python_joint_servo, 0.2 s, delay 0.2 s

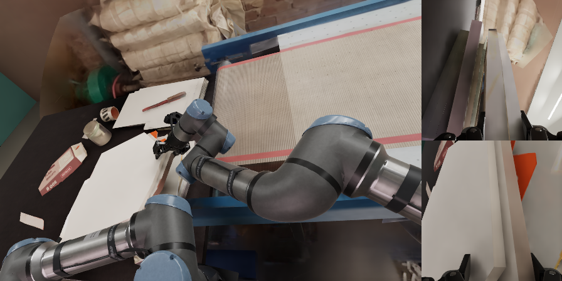R joints -25 -171 -30 -26 121 42, 430 615 192, -22 75 -63, 47 -48 -74, 65. L joints 26 -178 -28 -160 38 84, 47 1000 119, 98 -20 6, -2 19 98, 39. Camera -7 5 899, 53 44 -73, 26 -90 -35
right.servo_j([-0.441, -2.977, -0.527, -0.459, 2.116, 0.738])
right.gripper.move(0.065)
left.servo_j([0.452, -3.113, -0.482, -2.784, 0.658, 1.461])
left.gripper.move(0.039)

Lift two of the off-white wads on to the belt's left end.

right.servo_j([-0.446, -2.969, -0.545, -0.412, 2.137, 0.753])
right.gripper.move(0.026)
left.servo_j([0.451, -3.061, -0.520, -2.784, 0.658, 1.486])
left.gripper.move(0.000)
